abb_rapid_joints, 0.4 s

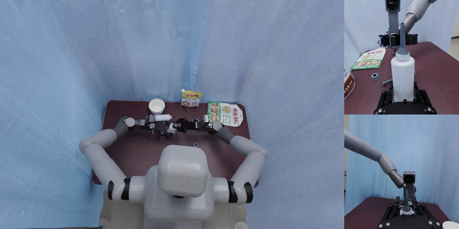R joints 57 38 -94 -69 85 -46 64, 397 12 219, -9 96 27, 99 7 9, 27. L joints -66 41 109 -69 -70 -39 -55, 408 32 117, -9 -98 -15, -99 10 -8, 43. Camera -124 41 1285, 48 -1 -88, 2 -100 2
T_ROB_R: MoveAbsJ [56.7,37.9,-94.2,-69.1,84.7,-46.5,63.9], vmax, fine, tool0;
T_ROB_R: g_MoveTo 26.6;
T_ROB_L: MoveAbsJ [-66.3,41.0,108.7,-68.6,-70.3,-38.5,-54.6], vmax, fine, tool0;
T_ROB_L: g_MoveTo 43.1;

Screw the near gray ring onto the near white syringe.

T_ROB_R: MoveAbsJ [61.8,41.3,-94.9,-67.2,73.7,-50.4,62.0], vmax, fine, tool0;
T_ROB_R: g_MoveTo 45.2;
T_ROB_L: g_MoveTo 0.0;
